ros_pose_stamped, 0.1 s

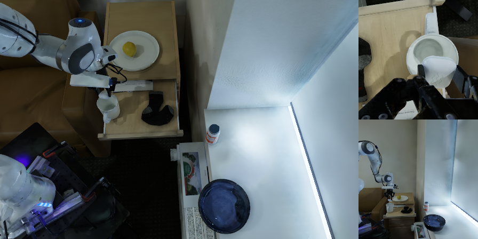R 444 114 123, -12 -8 -99, -56 83 0, 44. Camera 193 -508 1052, 35 29 -89, 65 -76 1
pose: {position: {x: 0.4443, y: 0.1138, z: 0.1226}, orientation: {x: 0.294, y: -0.953, z: 0.021, w: 0.068}}
gripper: {position: 0.0443}

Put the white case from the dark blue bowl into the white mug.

pose: {position: {x: 0.4392, y: 0.1102, z: 0.0981}, orientation: {x: 0.295, y: -0.953, z: 0.022, w: 0.066}}
gripper: {position: 0.0037}
